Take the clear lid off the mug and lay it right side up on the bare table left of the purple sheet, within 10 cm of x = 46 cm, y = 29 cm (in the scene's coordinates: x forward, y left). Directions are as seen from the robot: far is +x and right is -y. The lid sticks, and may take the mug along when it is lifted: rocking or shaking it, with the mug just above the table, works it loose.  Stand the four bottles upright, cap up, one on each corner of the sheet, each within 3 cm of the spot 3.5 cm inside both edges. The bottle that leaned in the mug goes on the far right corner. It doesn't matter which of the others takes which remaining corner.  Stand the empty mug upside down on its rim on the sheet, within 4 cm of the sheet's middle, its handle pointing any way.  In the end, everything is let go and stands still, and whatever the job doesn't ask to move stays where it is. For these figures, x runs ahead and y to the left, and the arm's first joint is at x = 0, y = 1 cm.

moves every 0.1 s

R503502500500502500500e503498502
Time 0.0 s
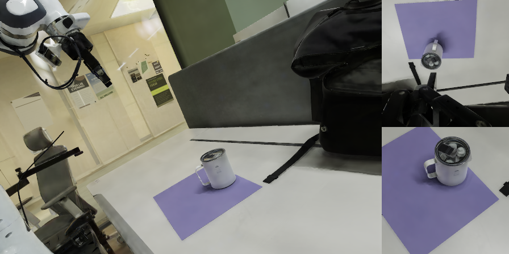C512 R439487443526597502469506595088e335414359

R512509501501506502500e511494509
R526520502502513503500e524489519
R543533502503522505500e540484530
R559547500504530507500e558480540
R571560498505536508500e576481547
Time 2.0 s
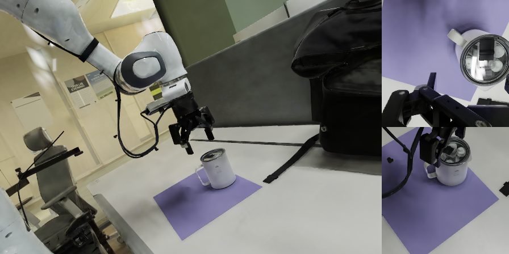C512 R487557425499600500576500565088e405418384

R504497499
R502498499
hold
hold
hold
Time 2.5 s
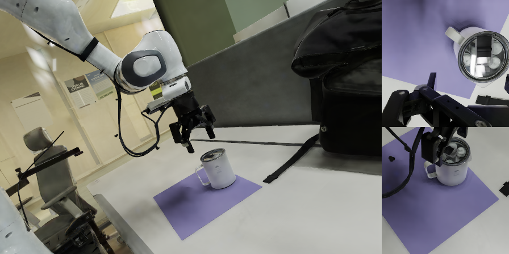C512 R488557425500600500577500564088e405418384

hold
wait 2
R498503500500499501460
R496506500500498501460
R495510501500497500460
R494513502500497500460
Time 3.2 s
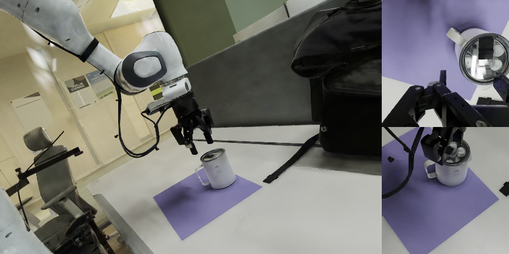C512 R487557425500600500576500565065e405418384

R494515502500497500460
R494515503501497499464
R495516503501497499474
R496516503501497498484
R497515502501497498494
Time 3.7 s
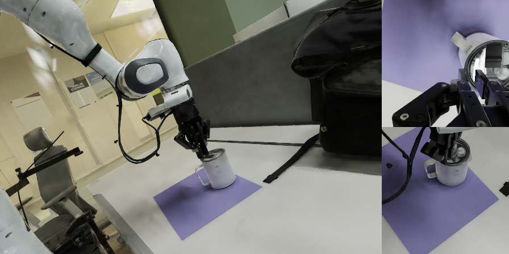C512 R485562426498600499575502567018e408420384

R498511502
R498510502
R499510502
R499511502
R499510502
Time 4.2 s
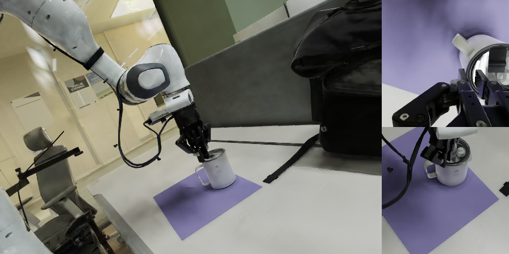C512 R485565426498600499574502567019e409421385

R499508501
R500506501
R500504501
R500503501
R500502501
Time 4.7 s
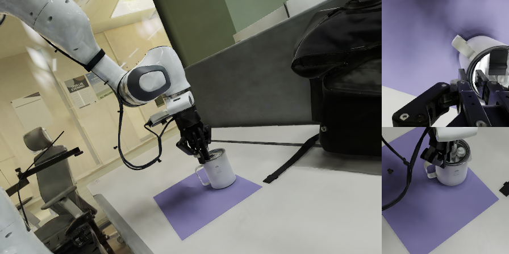C512 R485566426499600500574501568019e410421385

R500502500
R500502499500500499481
R500501498500500500481
R499501498500500500484
R499501499500500500490
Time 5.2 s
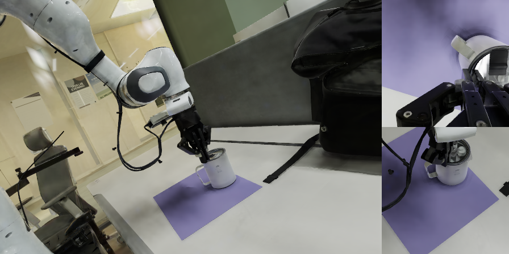C512 R485567427500600500573500568009e410421385

R498501499500500500491
R498501499500500501491
R498501499
R498501499
R498501499
R499501499
R499501499
R499501499
R499501499
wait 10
R499498499
R499496499
R499494499
R499492499
R499492499
R499492499
R499492499
R499492499
R500492500
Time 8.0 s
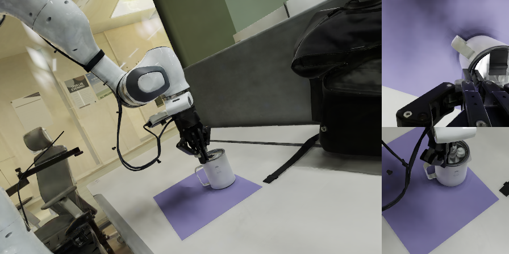C512 R484567426499600499574501568009e410421385

R501493501
R503493503
R503494503
R503494504
R503495504
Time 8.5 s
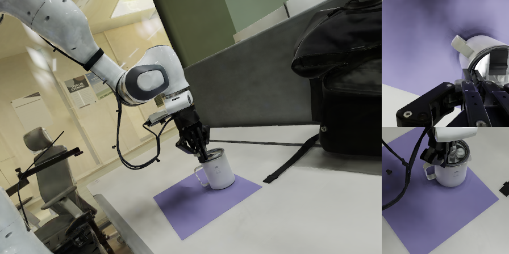C512 R484566426498600499573502568009e409421385

R502496503
R502498502
R502499501
R502499500
R502499500
R502499501
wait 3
R502500502499500501491
R504499503497500503491
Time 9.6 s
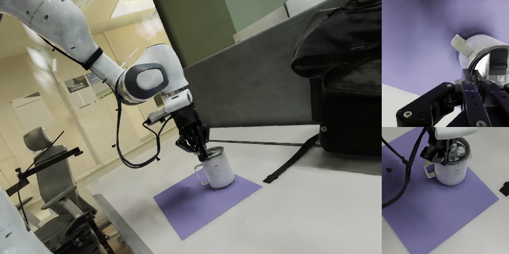C512 R484564426499600500573501568009e408420385

R503499503496500504491
R502500502495500505491
R500503501495501505491
R499505499494501505491
R498506497494501505491
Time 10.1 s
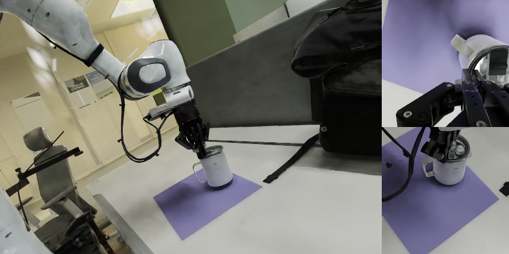C512 R484563426495600497573506568009e409420385

R498507496494501505491
R500507497495501504491
R501507497495501502491
R503507498496501501491
R503506498496501501491
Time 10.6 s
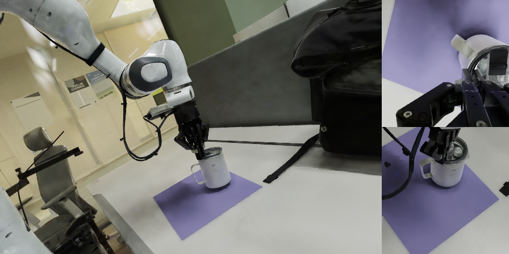C512 R483563426492600495572509568009e409421385

R503506498496501501491
R503506498496501501491
R503506498496501501491
R503505498
R502504498
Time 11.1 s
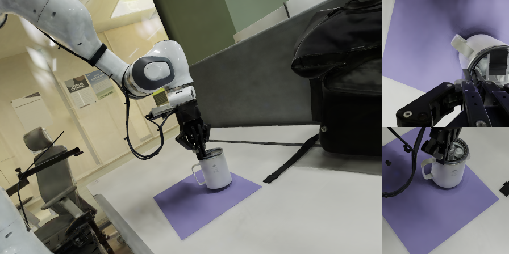C512 R484563426491599492573512568009e410422386

R501504498
R500504498
R499504498
R499503499
R499503500
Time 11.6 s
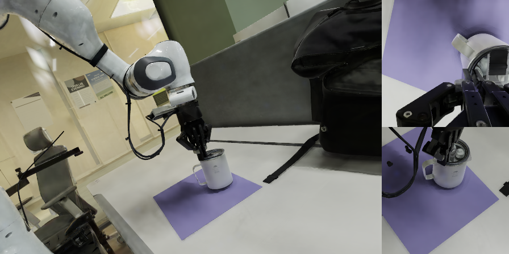C512 R484564425491599491573513567009e411422387

R499502500
R499502500
R499502500
R499502500
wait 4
R498501499
R496501498499500502491
R495501497498500503491
R494501495497500504491
R493500494497500504491
R492499494497500504491
R492498493496500504491
R491496493495500505491
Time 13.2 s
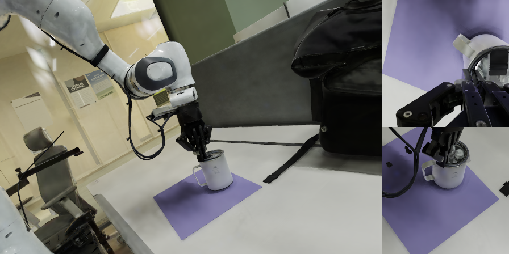C512 R483565425489599490573515567009e411423387

R492496493496500505491
R492496494496500504491
R493497494497500503491
R493497494497501503491
R493497494497501503491
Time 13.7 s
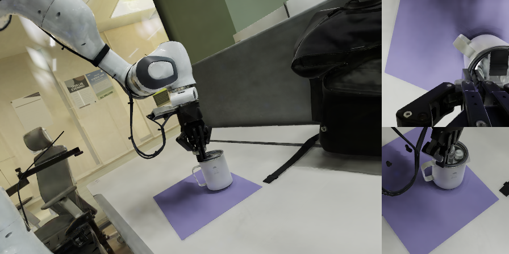C512 R483564425488599489572517567009e412423387

R493497494498501503491
R494497495498500502491
R496497497
R497497498
R498497499
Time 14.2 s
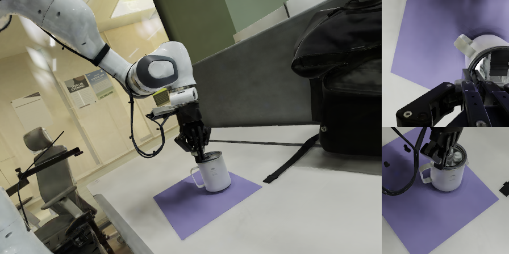C512 R482564423485598486572520566009e412423387

R499497500
R499497500
R499497500
R499497500
R500497500
R500498500
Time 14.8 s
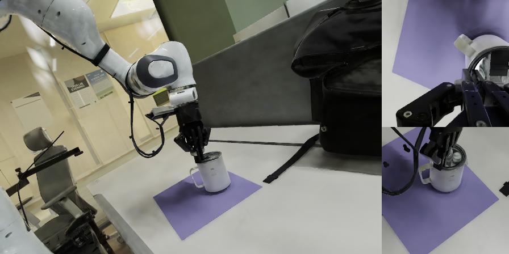C512 R481564423485598486572521566009e411423387

R500498501
R500498501
R501498501
R501498501
R501498501
R502498501
R502498501
R503498501
R503498501
R503499501
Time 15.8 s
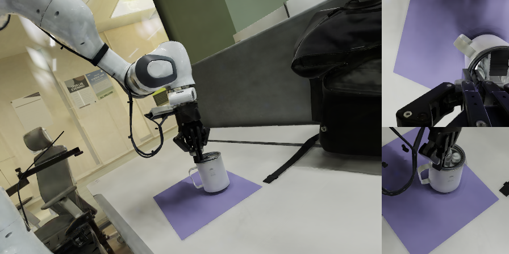C512 R481564423485598486572521566009e411422387

R503499501
R502500501
R502500501
hold
hold
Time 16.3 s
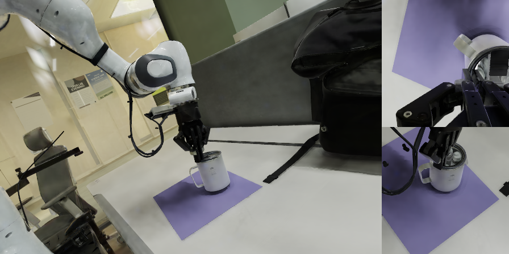C512 R481563423486598486572520566009e411422387

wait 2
R500501500502500499491
R500501500503500498491
R499502499504500496491
R497501499505500495491
R496500498506500495491
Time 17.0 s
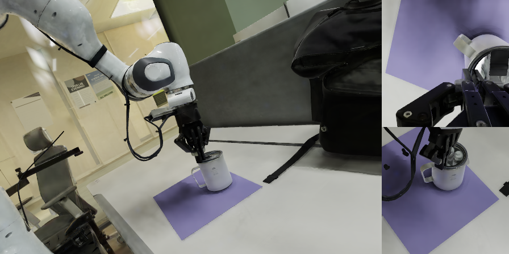C512 R482565423490599490573514567009e410422387

R496499498506500495491
R496498498507500495491
R496498499507500495491
R495498500507499495491
R495498501507498495491
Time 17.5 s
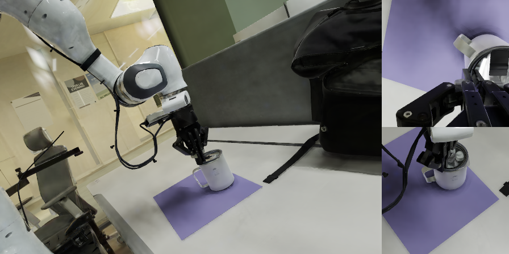C512 R482565422498600495575504567009e407420385

R496498502506498497491
R496497502504498499491
R497497502503499500491
R498497503503499501491
R499498504503499501491
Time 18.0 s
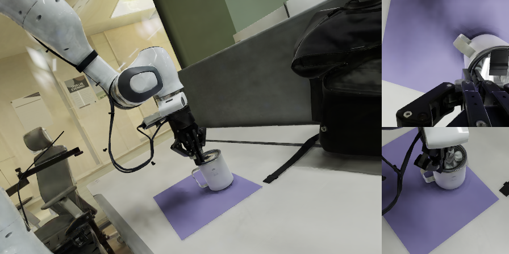C512 R481565422500600498574501567009e406419384

R499498503
R500499502
hold
hold
hold
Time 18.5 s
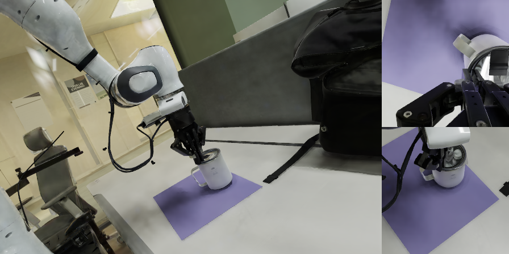C512 R481565423500600500574500568009e406419384

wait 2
R500502500
R501504500
R502505501
R503505503
R505506504501500499491
R506506505
R507506506
R506507506
R506506506
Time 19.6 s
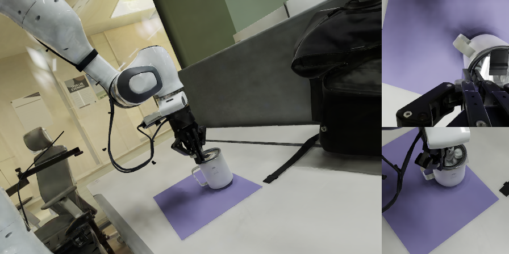C512 R482565424501600501574499568009e406419384

R506506505
R506506505
R506506505
R506506505
R506506505
R504505504
R502503502
R500503501
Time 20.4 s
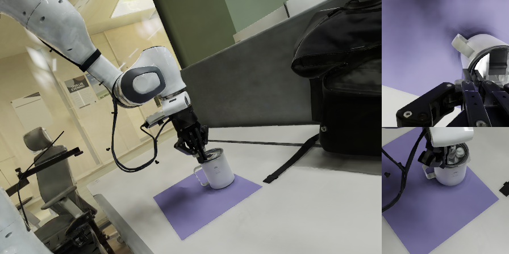C512 R483565425501600501574498568009e408420384

R499503499
R498503499
R497502497
R498502497
R498502497
R498501497
R498501497
R498501497
R498499497
R498497498
R499495498
R499494498
R499494498
R499494498
R499494498
R499494498
R499494498
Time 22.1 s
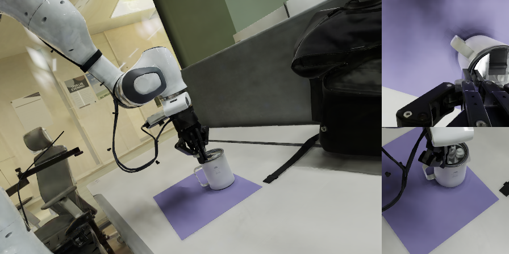C512 R483566425501600501574499568009e408420384

R499494498
R499494499
R500495500
R500497501
R501497502
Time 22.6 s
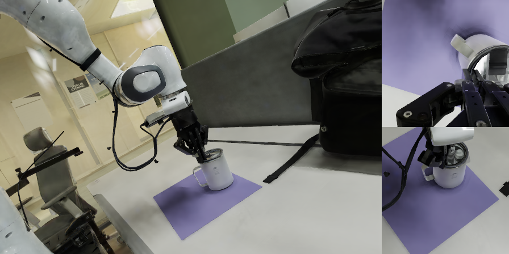C512 R483565425500600500574500567009e408420384

R501497502
R501497502
R501498502
R500498502
R500499501
hold
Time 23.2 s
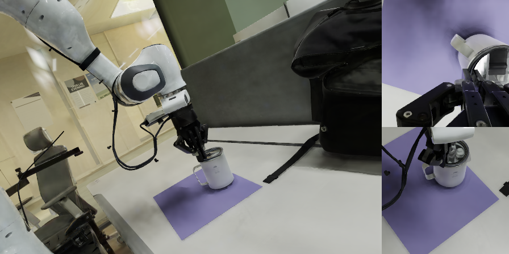C512 R483564425500600501574499568009e407419384

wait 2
R500501501498500502491
R500501501496500504491
R500502501495500505491
R503502501495500506491
R504503500495500505491
R505504498495500506491
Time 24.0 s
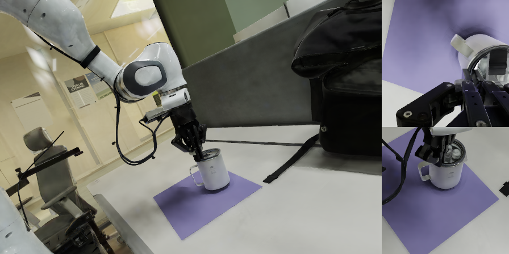C512 R481563425495600496574506567009e407419385

R505506497494499506491
R504507496494499506491
R503507496494500506491
R502507495494500506491
R502507494495500506491
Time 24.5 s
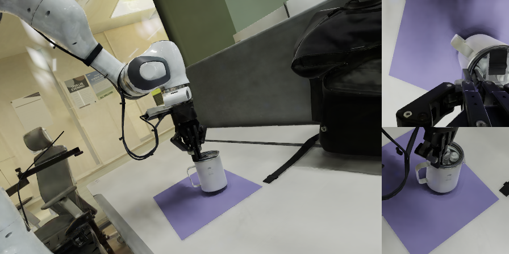C512 R480563424490599490573514567009e408420386

R501508493495500506491
R500508493495500506491
R499508492494500506491
R499508493494500506491
R499508493495499506491
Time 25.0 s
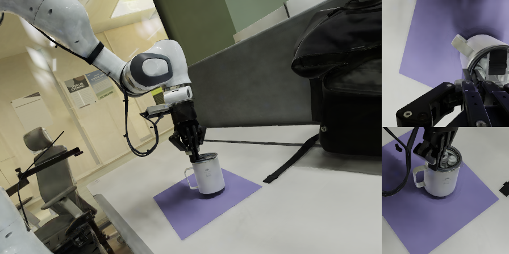C512 R478562422485598486572521566009e408421386

R500507494496499505491
R500507494497499504491
R501507495497500504491
R502507495497500503491
R502508496498500503491
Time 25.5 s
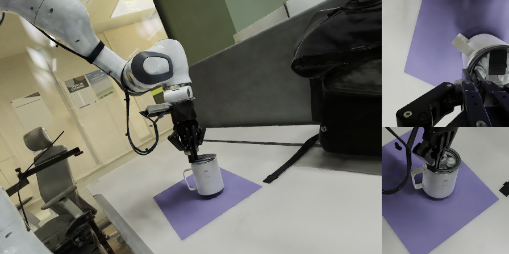C512 R477561421482597484572524565009e409421386

R503508497498499503491
R503508497498499502491
R503509498
R503509499
R503509499
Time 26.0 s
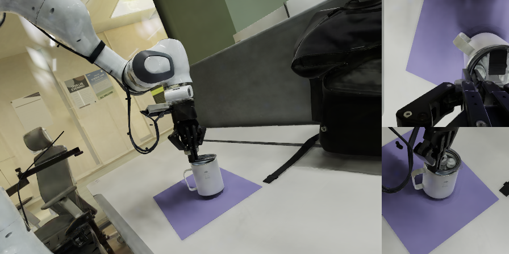C512 R477561420481597482571526565009e409421387

R502509499
R501509499
R500508499
R500508500
R500507500
R500507501
R500507501
R500507501
R500507501
R500507501
R499507501
R500507501
R500507501
R498507500
R496508500
R493508498
R491509496
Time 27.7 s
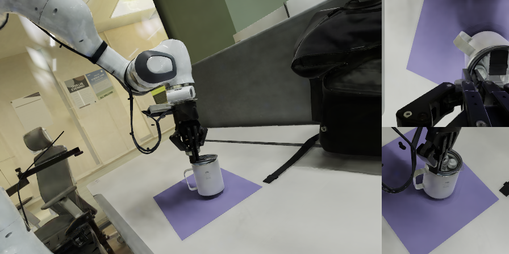C512 R478562420480596481571527565009e410422387

R489510494
R487510492502500499491
R489509493
R488508493
R488507492
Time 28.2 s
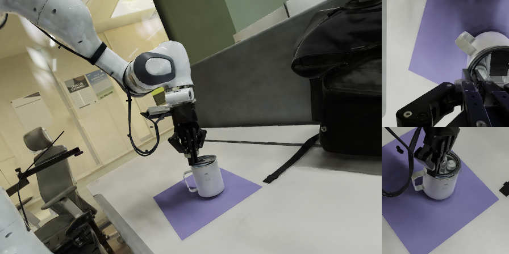C512 R477563418480596481571528565009e410422387

R487506491
R486505490501500500491
R487505491
R488504491
R489504491
R489504492
R489504492
R489504492
R489504492
R490504492
R490504492
R490504492
R490504492
R490504492
R490503492
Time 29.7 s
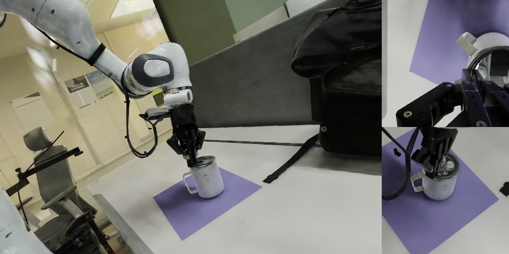C512 R475563418480596481571527565009e409421387

R490503492
R490503492
R490503492
R491504493503500499491e493495495
R492506496508500495491e489491492
R495507498513500490491e484488489
R498506500517500485491e480486486
R501504501518499483491e480486486
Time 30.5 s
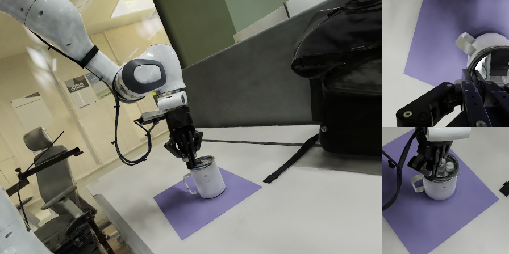C512 R475564417487598487573519566009e406419385

R501503501515499485491e484489489
R499503501510499490491e490493492
R498502501507499495491
R499502501505499497491
R499502501504499498491
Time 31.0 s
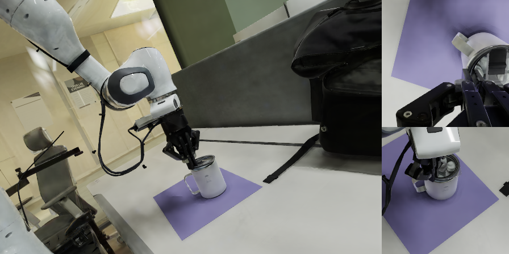C512 R476564417499600497574503567009e402416383

R498502501504500499491
R498502501504500499491
R498502501504500499491
R498502501504499499491
R498502501503499499491
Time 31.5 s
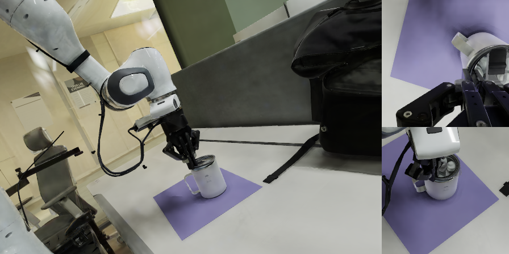C512 R476564417499600497574503567009e402416383

R498502501503499499491
R498502501503499499491
R498502501503499499491
R498502501503500499491
R498502501503500500491
R498501501500500503491
R498500501497500506491
R498499501495500509491
R497499500493500510491
R497498499492500510491
R496497498491500510491
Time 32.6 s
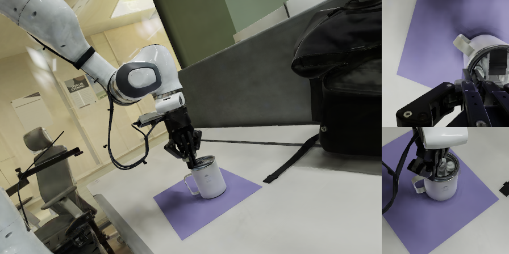C512 R475564418491599491572513568009e405418384

R496495498491501510491
R496493498492501509491
R496491497492501509491
R495489496492501509491
R494487496492501508491
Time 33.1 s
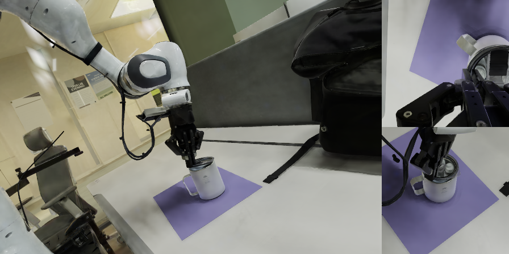C512 R475562416480596482570526566009e408420385

R494486496493501507491
R493486497494501505491
R494485497496501503491
R497487498497501502491
R498488499
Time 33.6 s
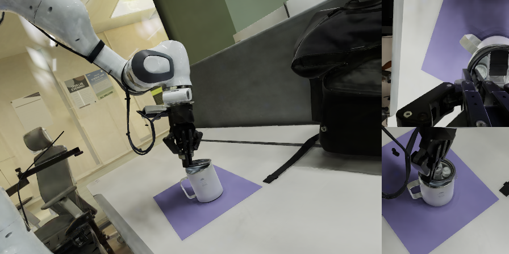C512 R472561415475594478569534564009e409421386

R499489501
R500490502
R500490502
R500490502
R500491502
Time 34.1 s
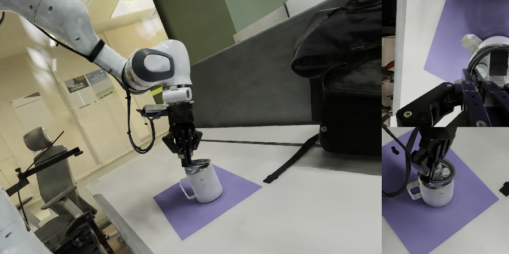C512 R472560414473594477568535564009e408421386

R501492502
R501493502
R501494501
R500495501
R500496500
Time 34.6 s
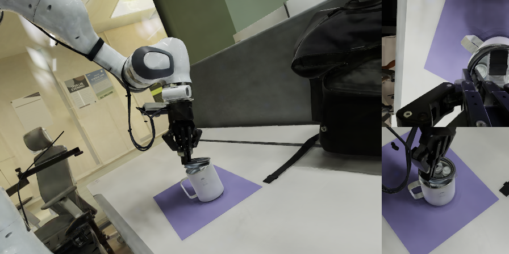C512 R473558415474594476569535564009e408420386

R499498500
R498499500
R497501500
R497502500
R497502500
R497502500
R497502500
R497502500
R497502500
R498502500
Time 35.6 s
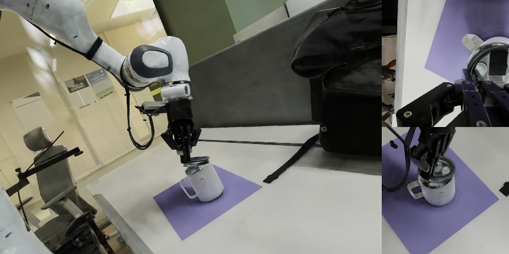C512 R472558415474594476569535564009e407420386

R499502500
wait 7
R503501502499500501491
R504502503497500503491
R505501504495500505491
R506500505493500508491
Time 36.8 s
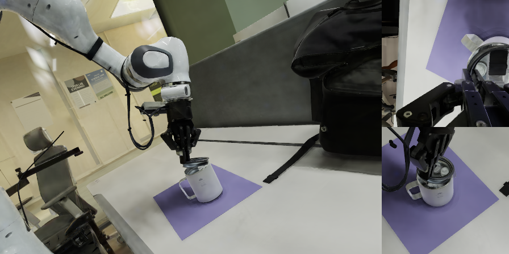C512 R472558415473593475568537563009e408420386

R507498505491500510491
R508498505490500510491
R508497504490500510491
R507497503490499510491
R506497502490499510491
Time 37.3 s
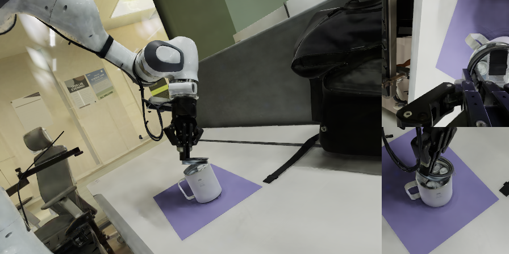C512 R472556416463587467564549559009e413425389

R506496501490499510491
R504497499492500508491
R503498497494500506491
R500499495496500504491
R498498493497499502491
